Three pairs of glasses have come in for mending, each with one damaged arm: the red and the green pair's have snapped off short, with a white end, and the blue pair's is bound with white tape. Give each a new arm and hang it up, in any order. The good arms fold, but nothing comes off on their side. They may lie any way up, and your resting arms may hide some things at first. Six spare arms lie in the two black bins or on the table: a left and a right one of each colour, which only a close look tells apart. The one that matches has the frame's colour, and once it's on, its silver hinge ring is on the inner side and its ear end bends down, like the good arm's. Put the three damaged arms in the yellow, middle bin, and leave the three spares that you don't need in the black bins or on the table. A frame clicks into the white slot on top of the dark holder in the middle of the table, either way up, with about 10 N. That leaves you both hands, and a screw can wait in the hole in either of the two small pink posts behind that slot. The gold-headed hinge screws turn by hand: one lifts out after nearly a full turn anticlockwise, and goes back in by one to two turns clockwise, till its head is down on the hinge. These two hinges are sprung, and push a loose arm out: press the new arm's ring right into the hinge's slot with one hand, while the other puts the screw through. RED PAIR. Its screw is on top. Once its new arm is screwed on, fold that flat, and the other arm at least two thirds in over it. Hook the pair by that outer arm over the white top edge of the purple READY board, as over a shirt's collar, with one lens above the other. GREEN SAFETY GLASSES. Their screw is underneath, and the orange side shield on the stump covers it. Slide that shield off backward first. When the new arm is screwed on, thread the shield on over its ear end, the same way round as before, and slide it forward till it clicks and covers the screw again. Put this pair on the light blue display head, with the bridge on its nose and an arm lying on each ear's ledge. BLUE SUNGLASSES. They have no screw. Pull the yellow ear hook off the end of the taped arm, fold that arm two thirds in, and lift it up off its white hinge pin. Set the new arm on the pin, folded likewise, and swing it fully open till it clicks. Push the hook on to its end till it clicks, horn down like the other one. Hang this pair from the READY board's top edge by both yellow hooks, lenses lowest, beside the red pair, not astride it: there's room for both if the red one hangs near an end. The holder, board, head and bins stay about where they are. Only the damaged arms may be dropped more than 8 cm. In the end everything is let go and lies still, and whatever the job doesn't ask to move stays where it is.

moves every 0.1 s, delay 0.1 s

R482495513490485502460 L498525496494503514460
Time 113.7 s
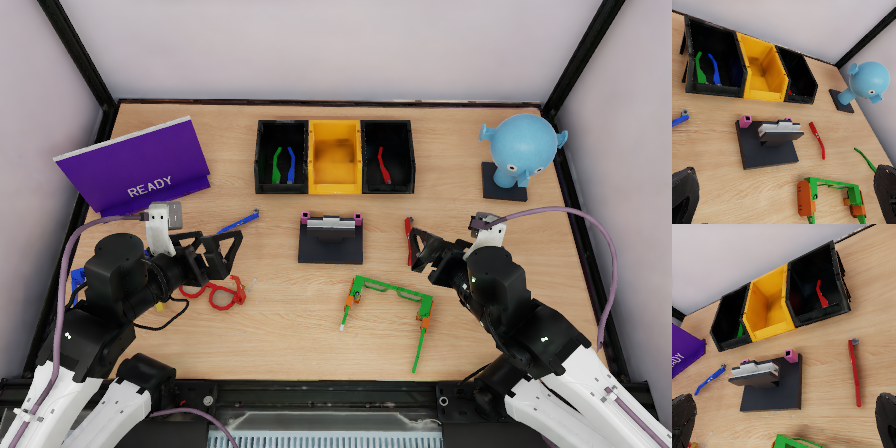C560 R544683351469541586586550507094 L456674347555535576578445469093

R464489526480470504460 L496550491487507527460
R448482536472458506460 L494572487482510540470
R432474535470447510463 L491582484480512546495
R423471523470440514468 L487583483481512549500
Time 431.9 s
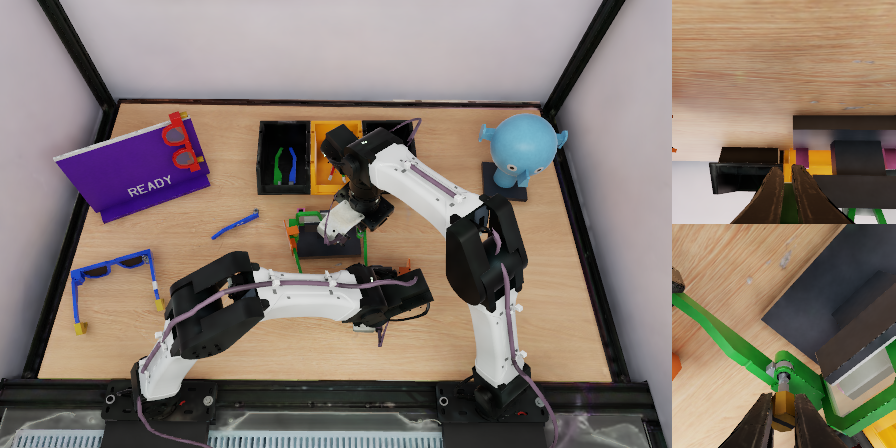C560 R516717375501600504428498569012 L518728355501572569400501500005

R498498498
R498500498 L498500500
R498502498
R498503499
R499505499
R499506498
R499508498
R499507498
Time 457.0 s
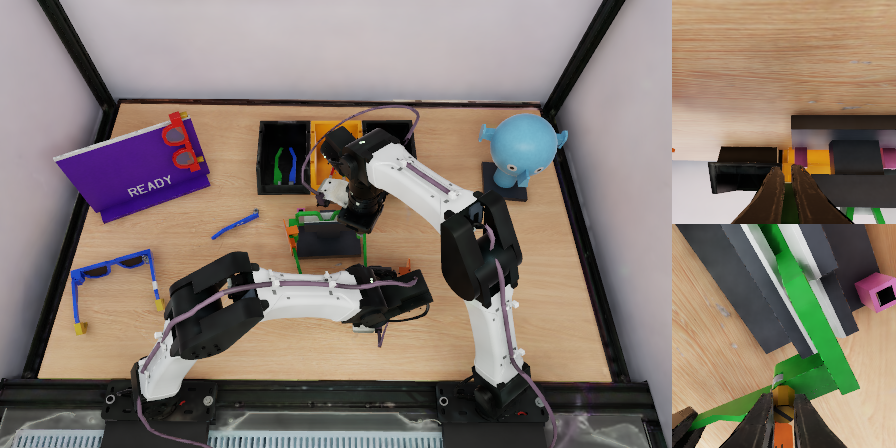C560 R515720374500600499551501586011 L518728355501572569400501499005

R501502500499587501500
R501502500499587501500
R501502500499587501500
R501502500499587501500
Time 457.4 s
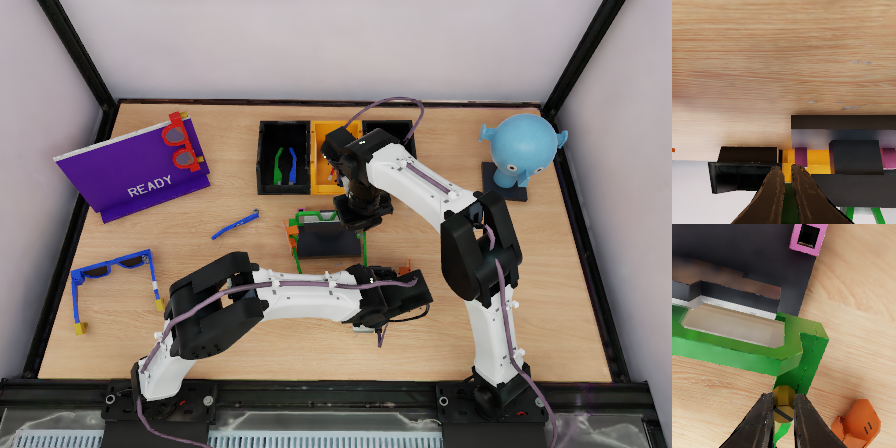C560 R515720374500600499597501523011 L518728355501572569400501499005

R501502500499587500500
R501502500499588500500
R501501500500565500511
R501499501500542500511
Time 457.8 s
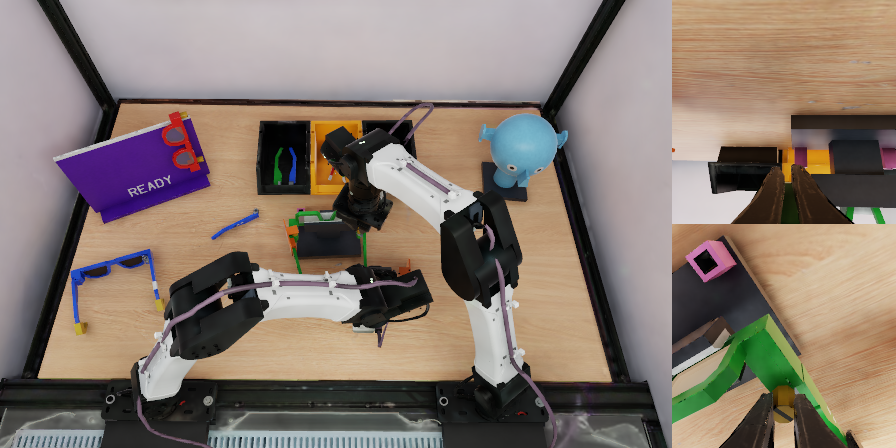C560 R515720374499600499585500447012 L518728355500572569400501499005

R501499501501498499508
R501499500501464499500
R501499501501439499500
R501499501501425499500
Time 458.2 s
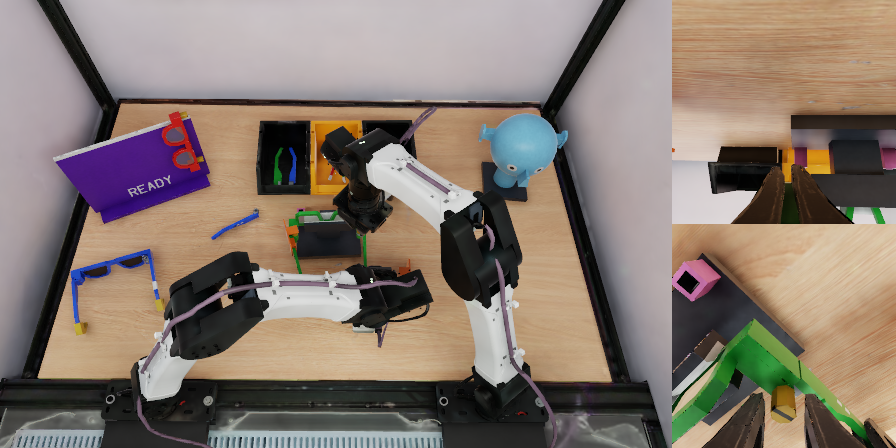C560 R515720374499600499581500442021 L518728355500572569400501499005

R501499501502418499500
R500499501502414499500
R501499501502412499500
R501499500501411499500
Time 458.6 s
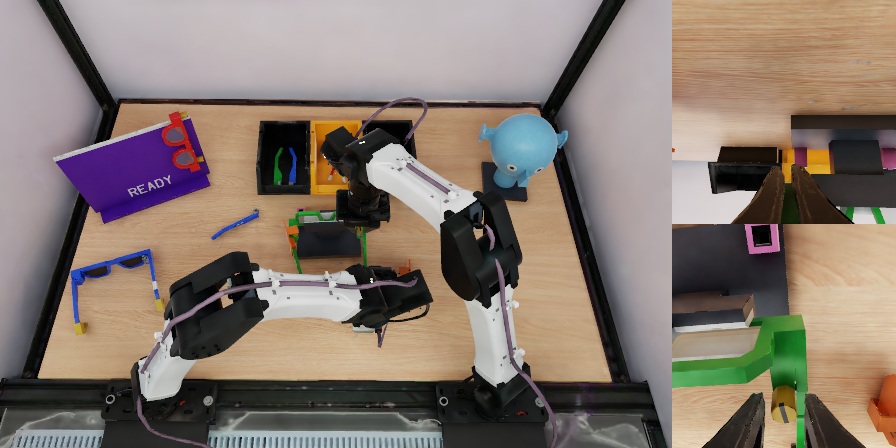C560 R515720374499600499600501509021 L518728355500572569400501499005

R501499500501410499500
R501499500501410499500
R501499501502410499500
R500499501502410499500
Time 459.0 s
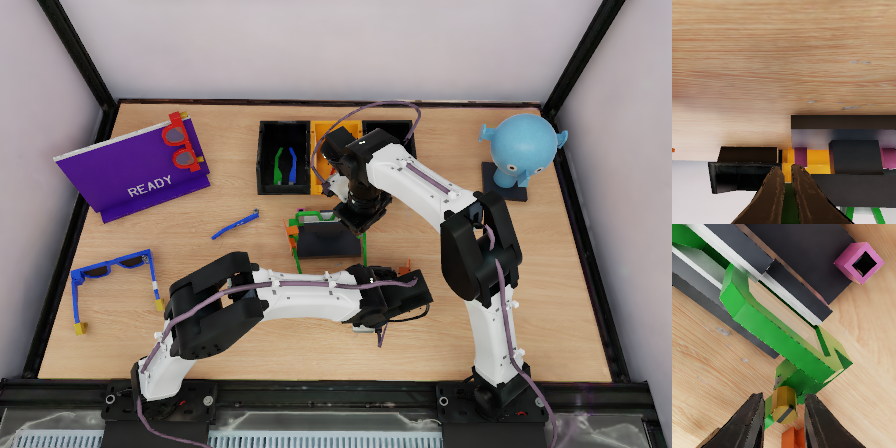C560 R515720374500600499555501583021 L518728355500572569400501499005

R500499501502410499500
R501499500501410499500
R501499500501410499500
R501499500501410499500
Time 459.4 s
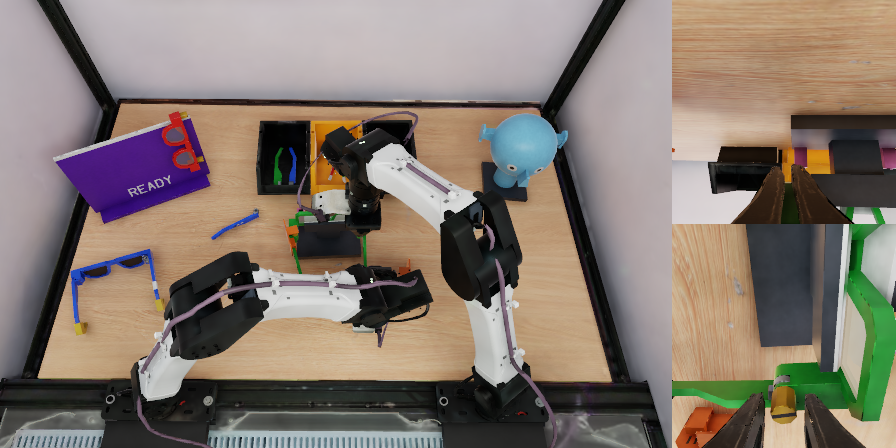C560 R516720374500600499488501599021 L518728355500572569400501499005

R500499501501433500500
R500499501501456500500
R500499501501476500500
R500499501501487500500
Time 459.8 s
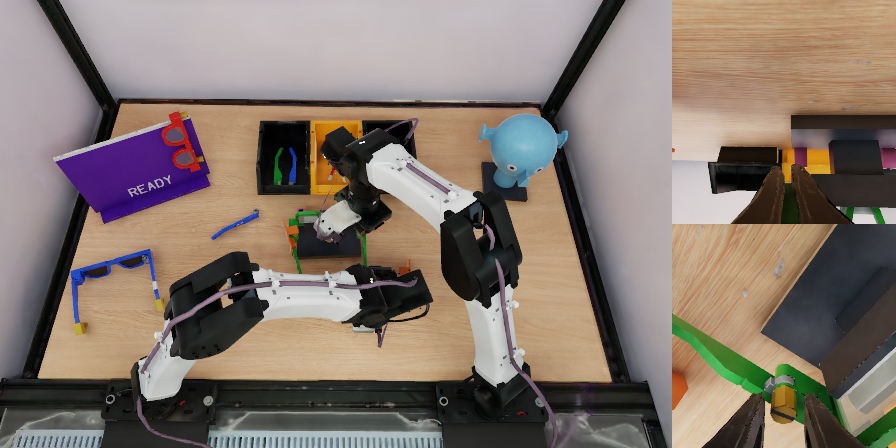C560 R516720374500600500435501576021 L518728355500572569400501499005

R500499500500492500500
R500499500500495500500
R500499500500497500500
hold
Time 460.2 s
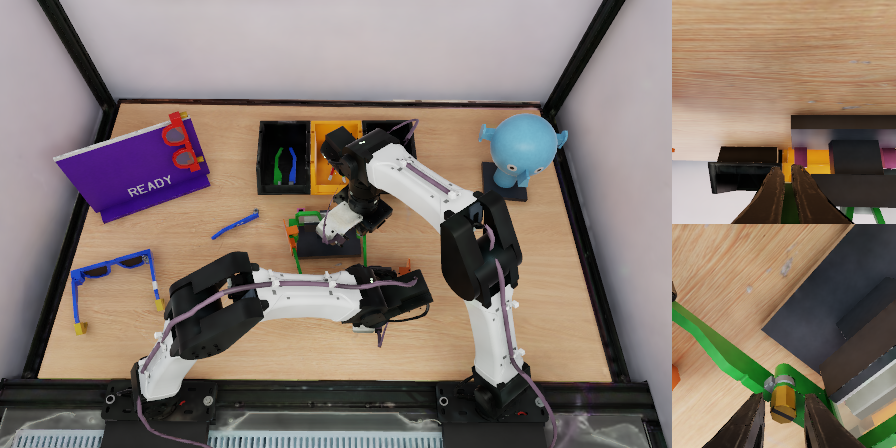C560 R516720374501600500429501570021 L518728355500572569400501499005

hold
hold
R500499501501496500500
R500498501501492500500
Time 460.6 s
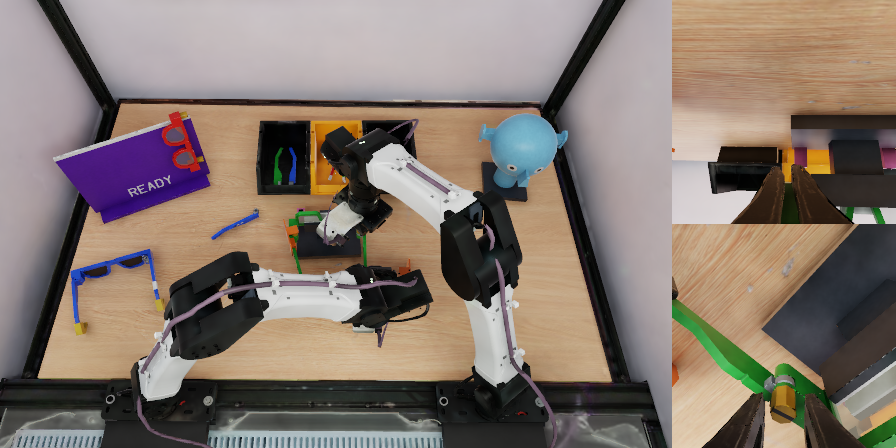C560 R516720374501600500428501569021 L518728355500572569400501499005

R500498501501492500487
R499498501501495500487
R499498501501497500492
hold
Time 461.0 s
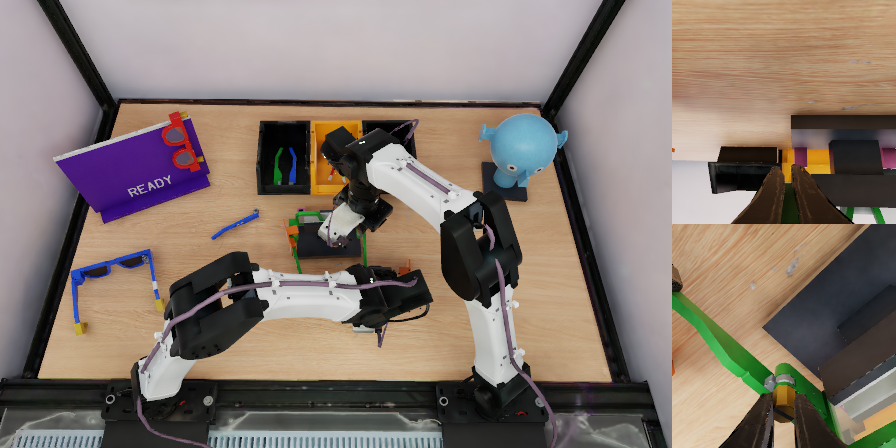C560 R516720374501600500423501564012 L518728355500572569400501499005

hold
R499498501
hold
hold
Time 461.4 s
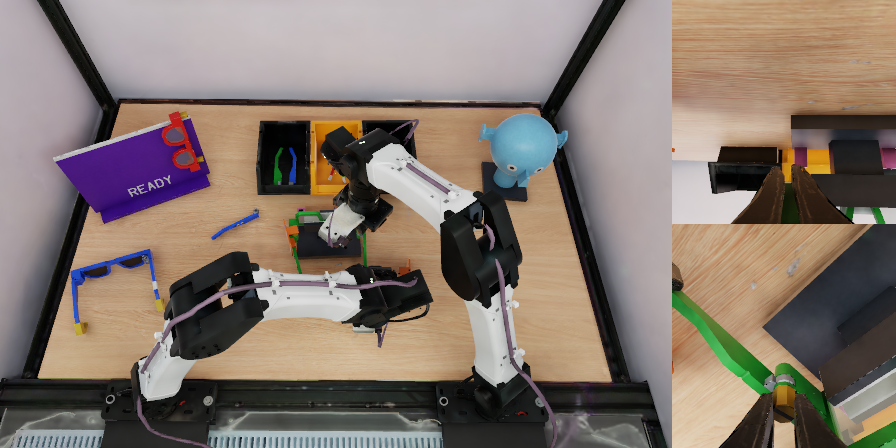C560 R516720374501600500423501564011 L518728355500572569400501499005

R500499501501523501500
R500500501500547501500
R500501501500567501500
R500501501500579501500
R500500501500584502500
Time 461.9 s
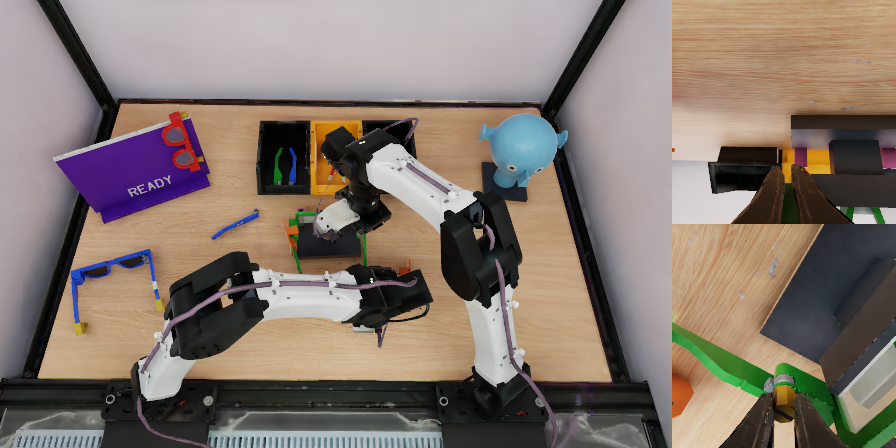C560 R516720374501600500450501587011 L518728355500572569400501499005

R500501501500587502500
R500500500500500500500
R500500500500500500500
R500500500500490500500
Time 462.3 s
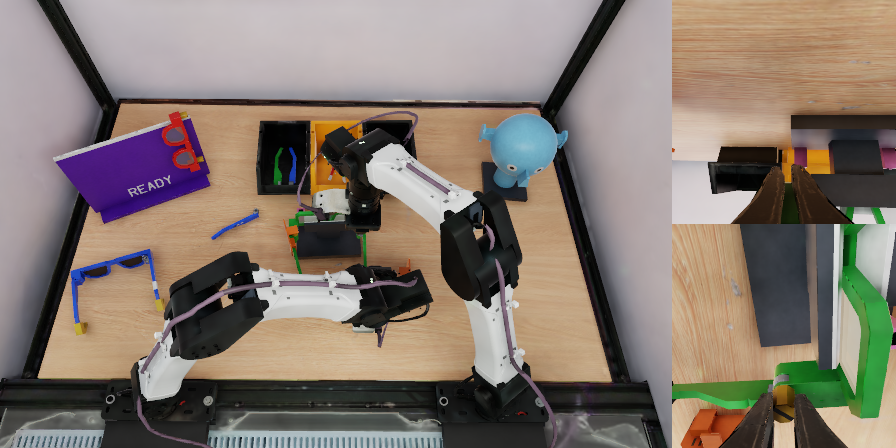C560 R516720374501600499498501600011 L518728355500572569400501499005

hold
hold
R499500501500501500512 L503499500501500499495
R499500501500501500512 L505498500501500498495
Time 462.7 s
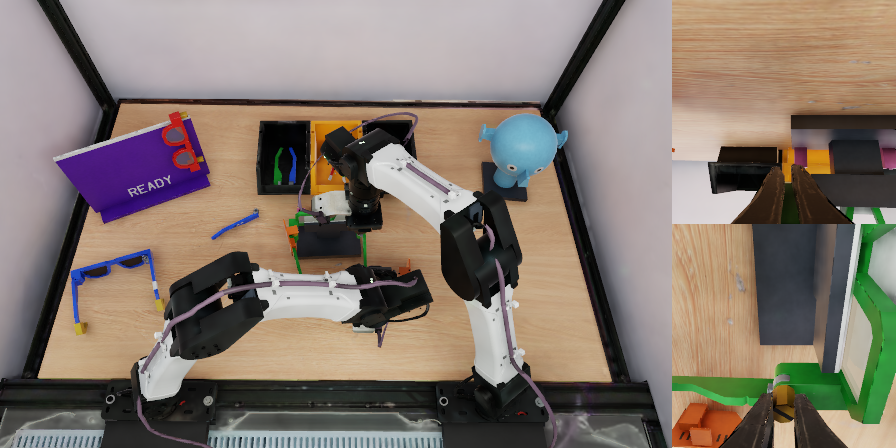C560 R516720374501600499493501600013 L518728355500572569400501499005

R499500501500501500509 L504499500501500498521
L504499500501500499521
R500486501 L504499500501500498519
R500473501 L507498501501500497500
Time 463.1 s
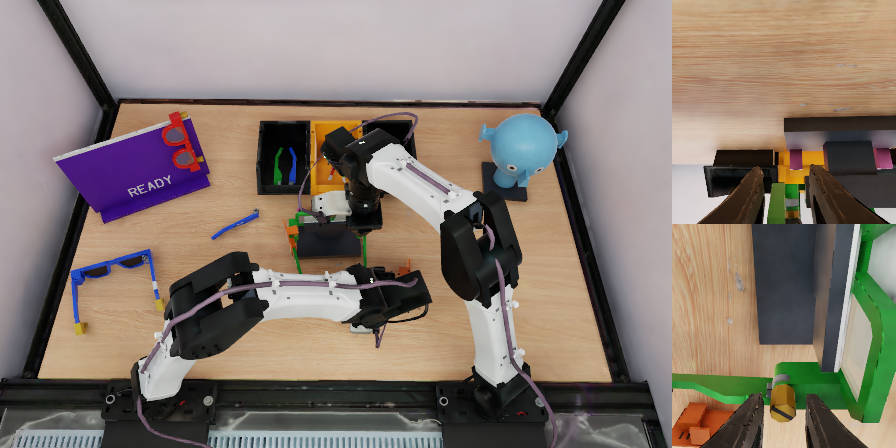C560 R516720374501600500493500600022 L516728354498573568400499499024

R518469499502513503500 L509488492502500496500
R538474496502525504500 L509478483502501496500
R560481491502538505500 L510469476502501496500
R568479495506546508500 L512460471503501494500
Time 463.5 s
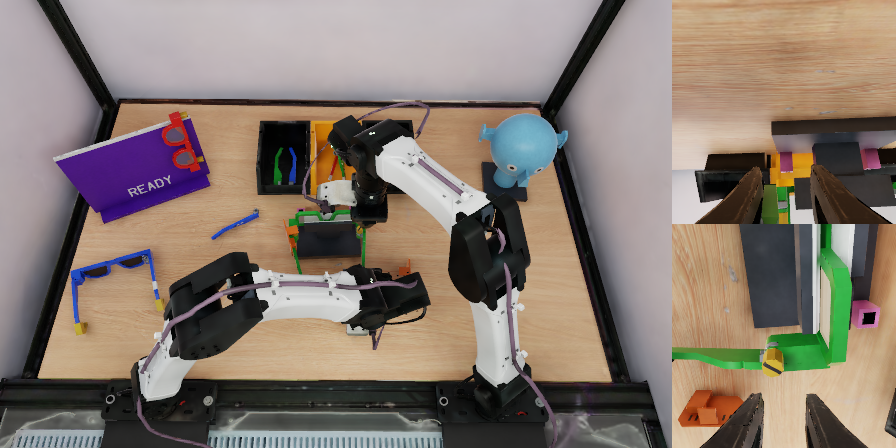C560 R524713374500600501509499600022 L513727351495574568400495497025

R560482495509550510500 L515455469503501493500
R551488493511552511500 L514454469503501493500
R529495495508538509500 L512465479502500494500
R512499499505523506500 L510476489502500494500
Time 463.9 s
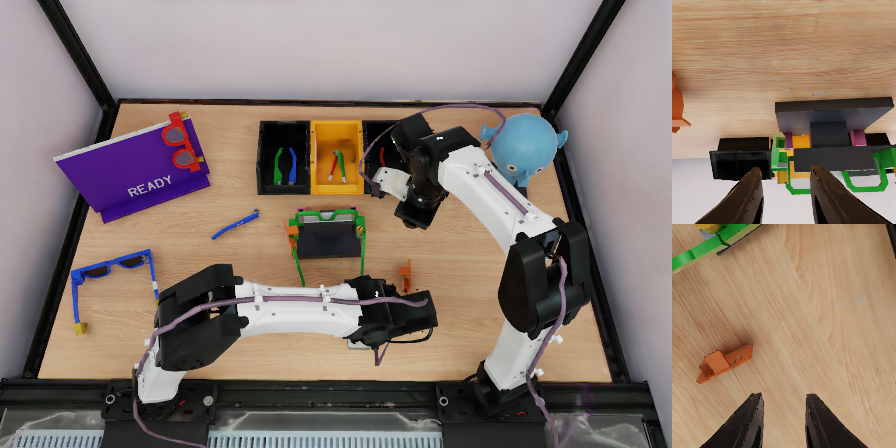C560 R542708371496599510550493586022 L515718343496573568400496499025

R499500505504511504500 L510485497502500495500
R497504503502505503500 L512489499502500494500
R498504501501503502500 L490496506506500507500
R498504499 L468502513509500520500
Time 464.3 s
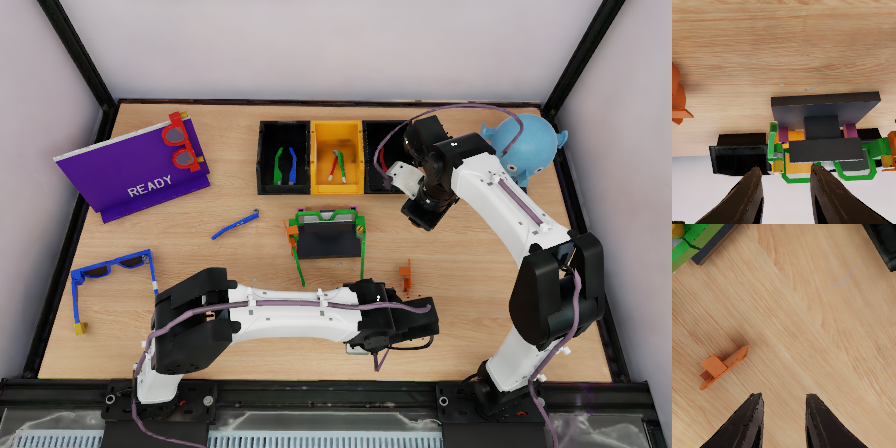C560 R543707372495599514562492578022 L513716341495573568400495498025

R499503499 L447505523506494523500
R499501499 L433510529502488523500
L425509536496479514500
L425502538494473504500
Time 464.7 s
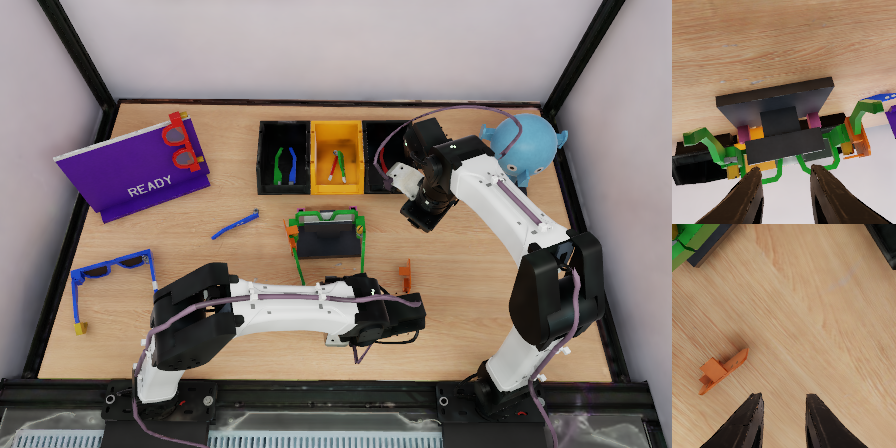C560 R543708372495599514563492577022 L500717347477568570403478490025

R499498499 L432494535493465489474
R499498499 L439490530492460477474
R497507482503517503500 L461493522489458467486
R496517465506534506500 L480497515488459460500
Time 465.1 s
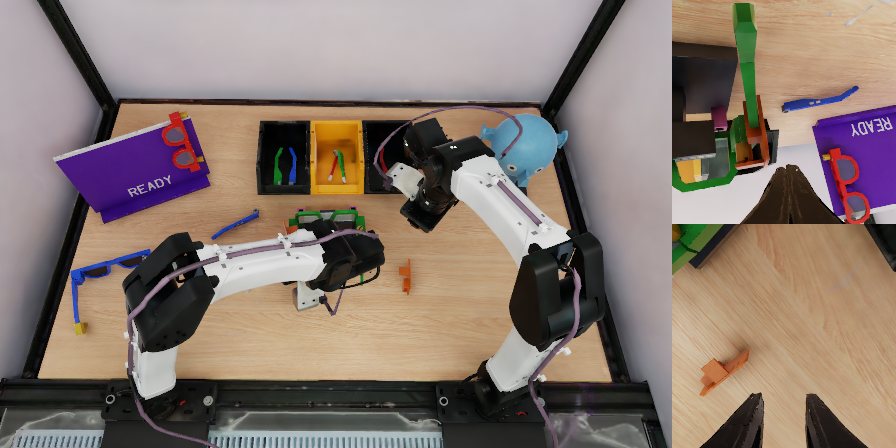C560 R543708372494599515564492577022 L477713361459573555412484455000

R494525450508549509500 L517507503482463456500
R492523452511558510500 L546512496479467452500
R492523461514564511500 L569525483471473454500
R494526463514567511500 L577542472463478459500
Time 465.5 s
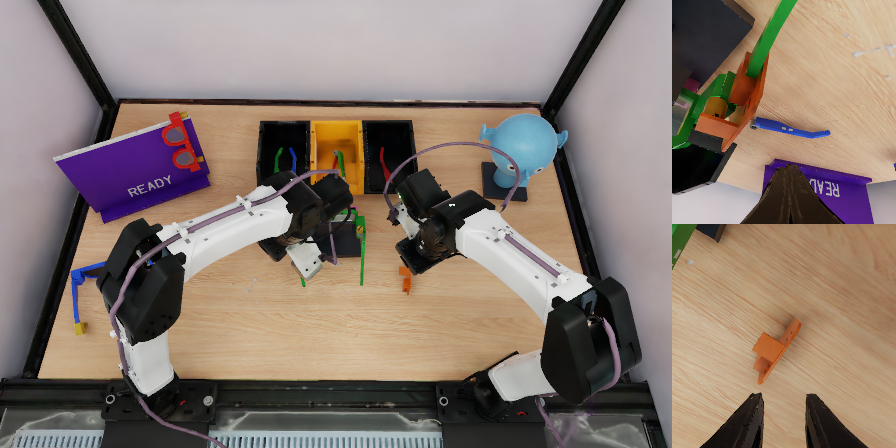C560 R540717351494597523591496542022 L477711365478593529437509423000

R498527481511554508518 L561554472468486471500
R501526499509541505518 L541553477476491481500
R503517513508527503512 L520539486487495486500
R503510514506517500500 L507532490493498489500
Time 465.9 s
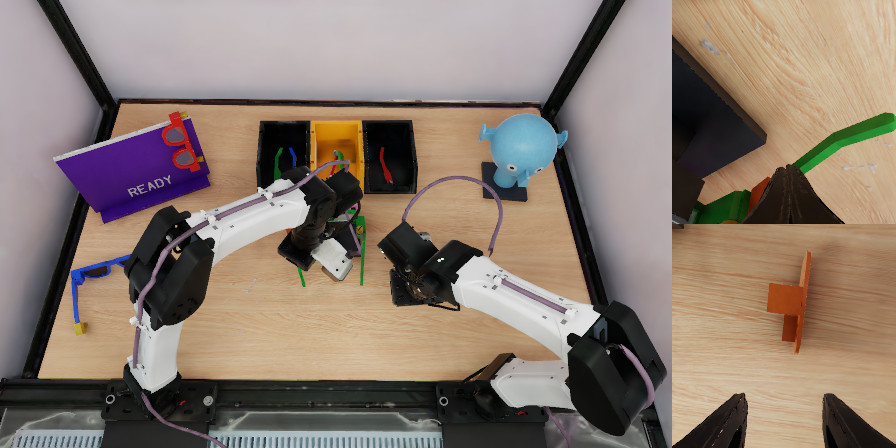C560 R539725343498596529600501506040 L487723358491600505447500415000

R503504512505509499500 L495525491495499492500
R503502509504506497500 L490514493498500492500
R505503507503504496500 L497503496499501491500
R506503506502503495500 L499500497499502493500
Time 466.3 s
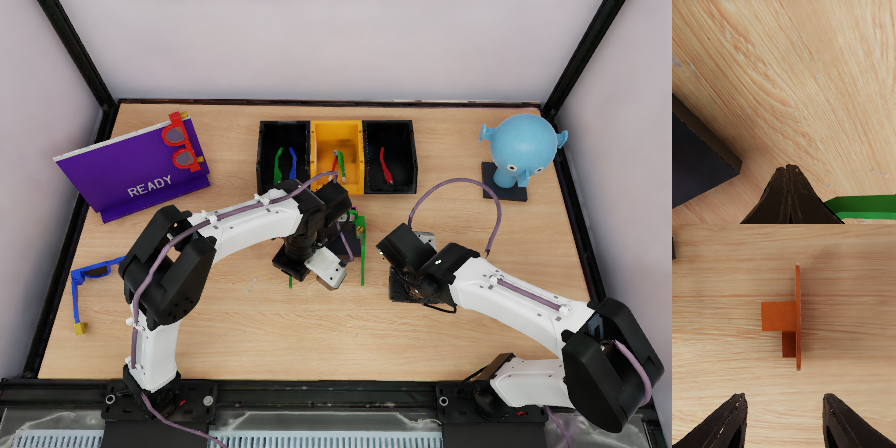C560 R538725345498594533600504495040 L485729356498600502450500413000

R505503505501501496500 L502495496497502497500
R503502503501500497500 L505491496497503498500
R501500502 L507482496497503498500
L509475496497503498500
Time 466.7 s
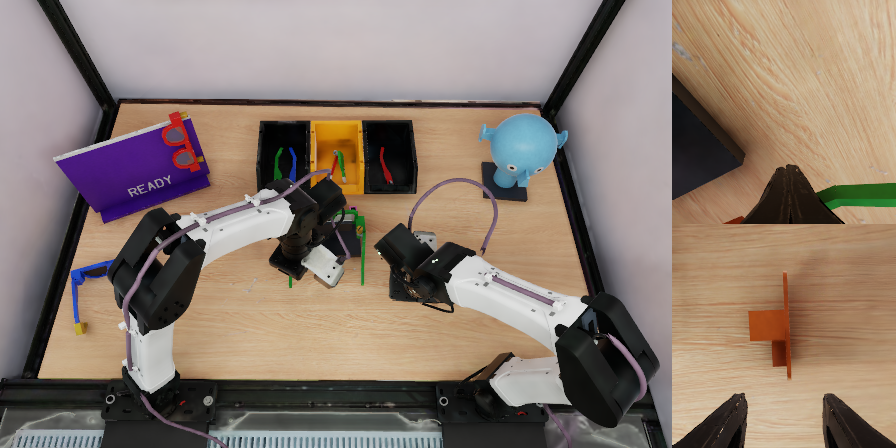C560 R540726346502594534600500494040 L484728356498600502451501413000

L510479497498503497500
L510486498499503496500
L509493498499503496500
L510495500499503496500
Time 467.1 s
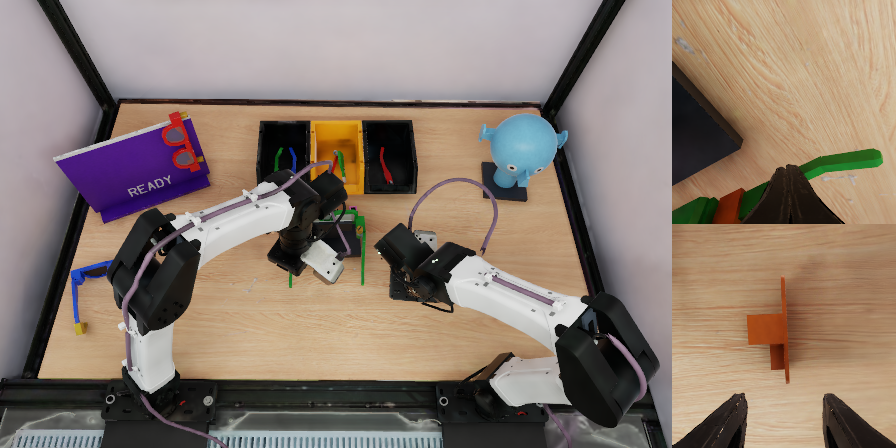C560 R540726346502594535600500493040 L483723355496600499451497413000

L512495501500503495500
L512495502500503494500
L512496503501502495500
L510497502500502495500
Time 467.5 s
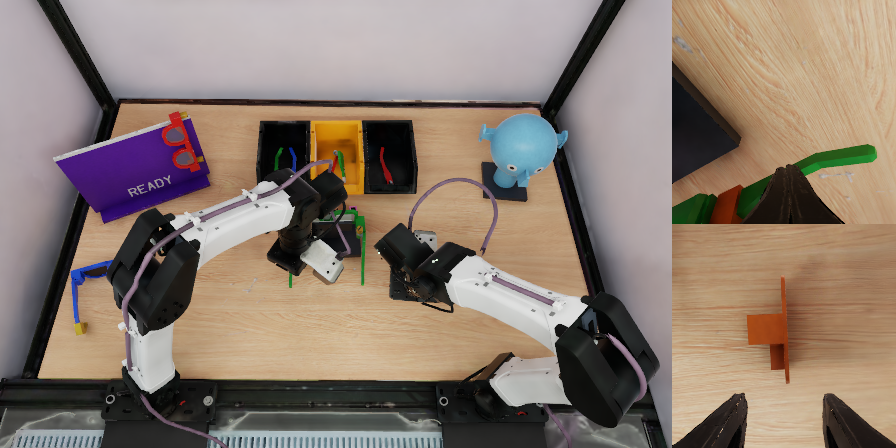C560 R540726346502594535600500493040 L483722355496600499451498413000

L509498502500502496500
L506499500500501497500
L504501500
L502501500
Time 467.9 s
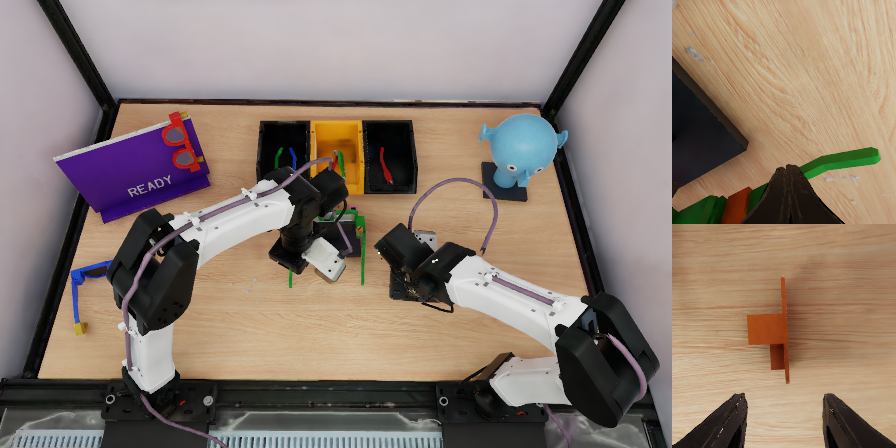C560 R540726346502594535600500494040 L485722355499600499449499414000

hold
hold
hold
L499501499
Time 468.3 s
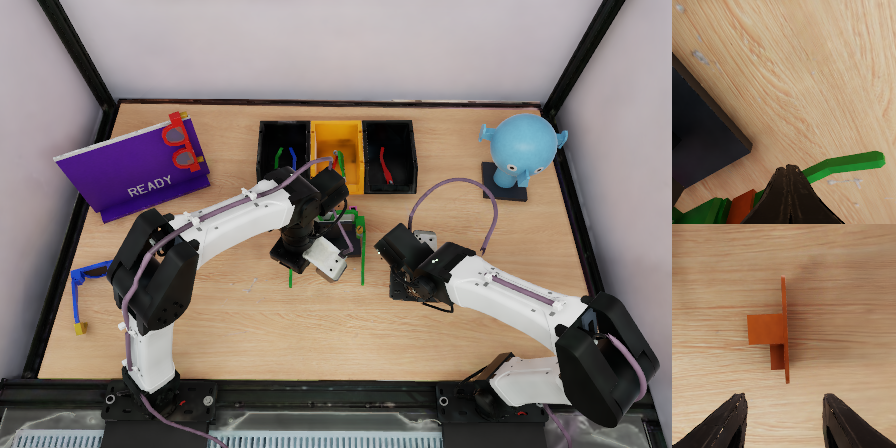C560 R540726346502594534600500494040 L486722355500600500449500414000

L499501499
L498501498
L499501499
L499501499
L499501499
L498501499
L498501499
L498501499
L498501499
R499509503500499500500 L501481506499495496522
R498518506500498500500 L503461512498490491522
R498523508 L506443524497483484519
R500524508 L507433532496476479500
R499520510501499501500 L502443541492470474500
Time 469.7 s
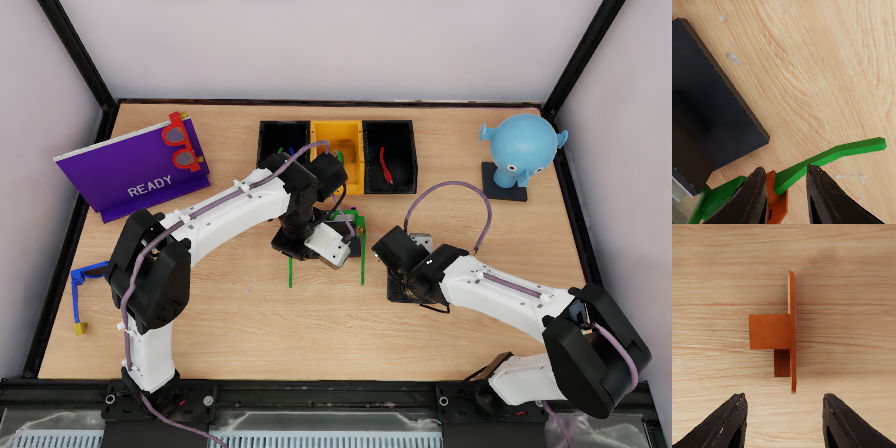C560 R539731347502594533600499497040 L488712360509600501456505411021

R500518512 L499457543488466471500
R501513510 L498488543487467470500
R501508507 L500512545487469470500
R501503505 L510529534490479476500
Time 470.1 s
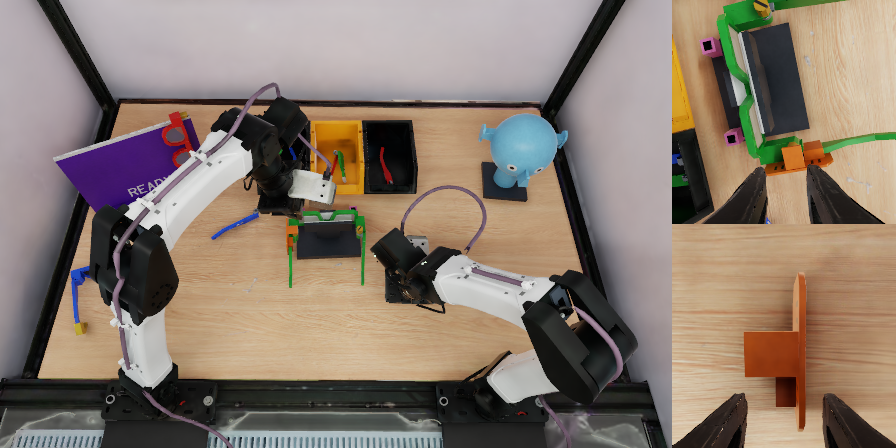C560 R539736349502594533600499498040 L485700374534594502488507401021

R501501503 L517535525493486482500
R503502502 L519526517496493488500
R504502501 L516517512498496492500
R504502501 L511510509498498494500
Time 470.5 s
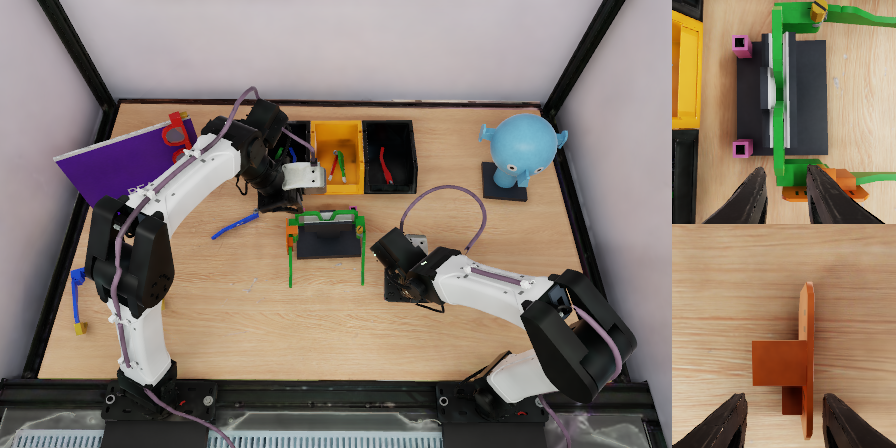C560 R538736350501594534600500498040 L486706380546589503504502400021

R503501500 L508509505498499496500
R501501500500500500461 L506510503497499497500
R500500500500500500461 L505511502497499498500
R500500500500500500477 L504510502496499498500
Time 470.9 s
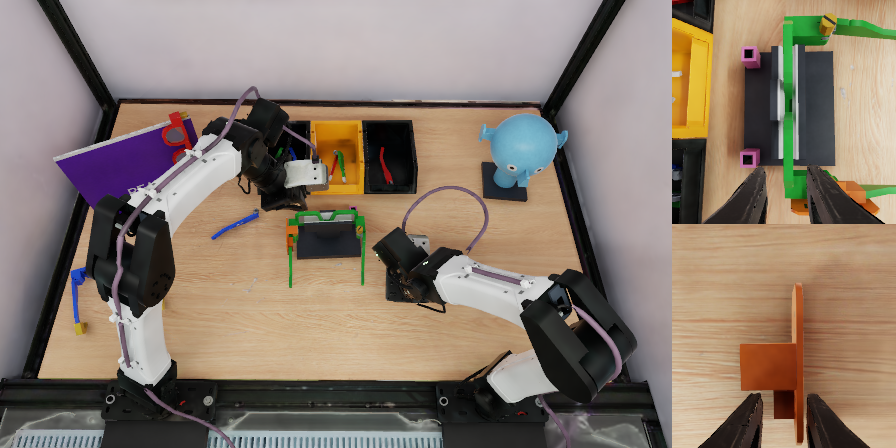C560 R539737350501594534600500497018 L488706381549587505504503400021

R500500500500500500490 L503508501497499499500
R500500500500500500490 L501504501
R500500500500500500490
L499498500
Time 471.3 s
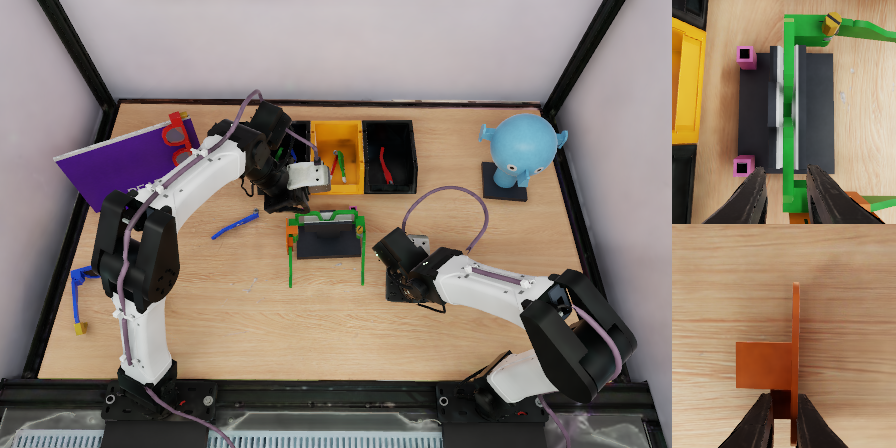C560 R539737350501594534600500497012 L489709382550587502505499400021

L499498500
L499498500
L499498500
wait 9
R500489500
R500479500
R492467493500501500490
R483457487500503501490
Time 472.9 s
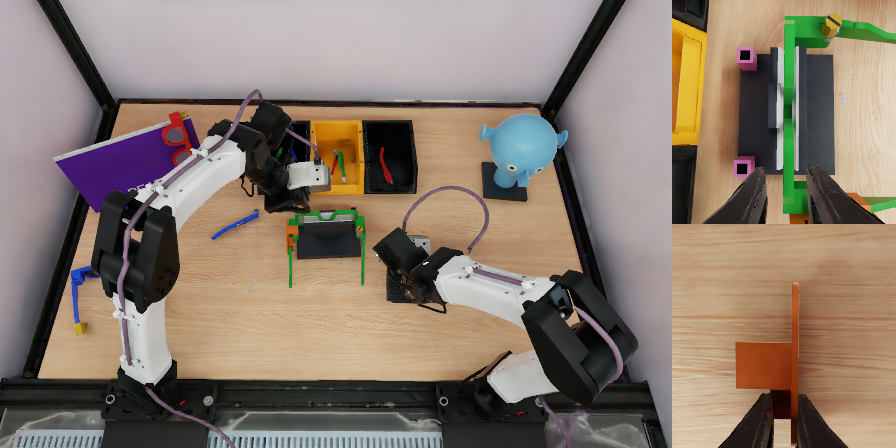C560 R539736349502594533600499497012 L489709382550586502505499400021

R472461480501505501490
R470471471500507499490
R475482468499510497490
R485488476500511497490
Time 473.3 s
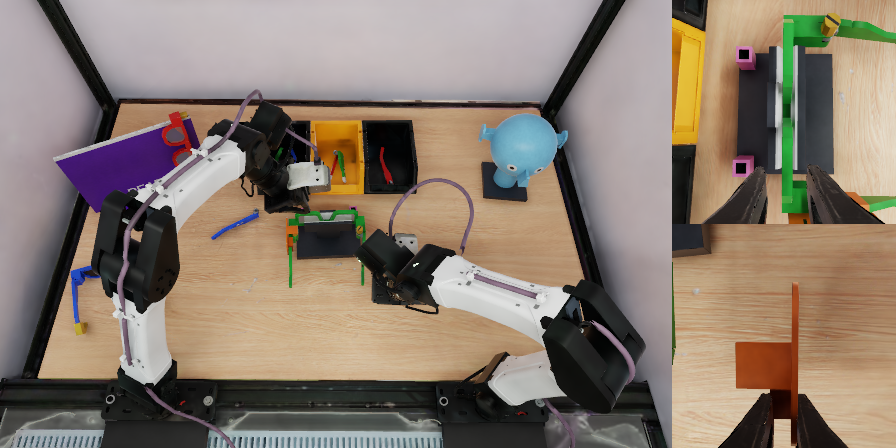C560 R529726343498594533600503498012 L489709381550587502505499400021

R488489482501512497490
R491489487502511497490
R489487488502510497490
R489488490502508498490
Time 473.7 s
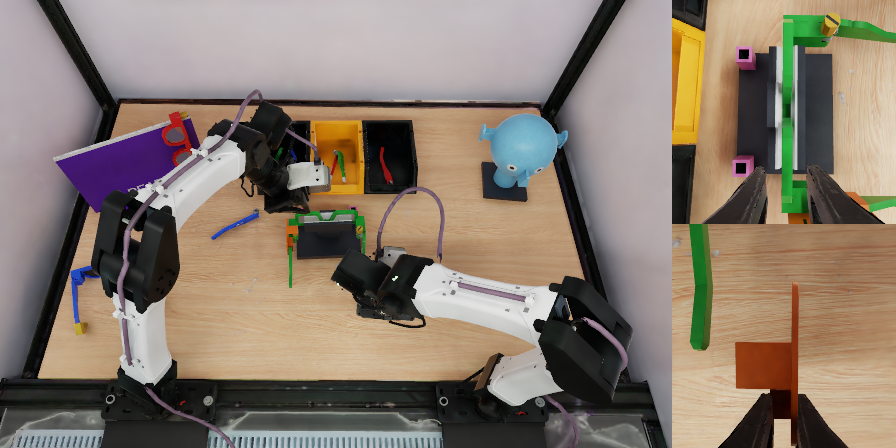C560 R524725336501595532600502492012 L489709381550587502505499400021

R492489492503507498490
R495490494503506497490
R496490495503505497490
R495490496503505497490
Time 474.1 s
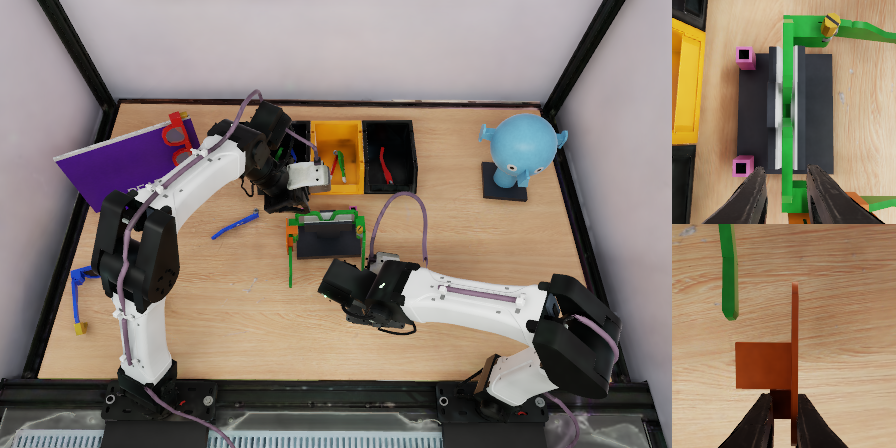C560 R520724333502595532599502488012 L489709381550587502505499400021

R495490496503504498490
R495490496503504498490
R497490498503503498490
R499491500503503497490
